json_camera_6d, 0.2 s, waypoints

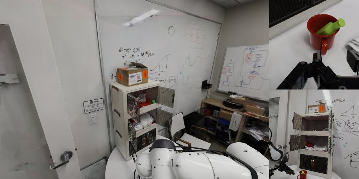R 115 719 1002, 11 30 95, 99 2 -12, 49. Camera 1105, -2 -95 -31
{"arm": {"position": [0.115, 0.719, 1.002], "rotation": [0.057, -0.955, 0.290, 0.992, 0.023, -0.121], "gripper": 0.049}}

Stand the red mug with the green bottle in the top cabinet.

{"arm": {"position": [0.115, 0.726, 1.011], "rotation": [0.057, -0.956, 0.289, 0.992, 0.022, -0.123], "gripper": 0.044}}
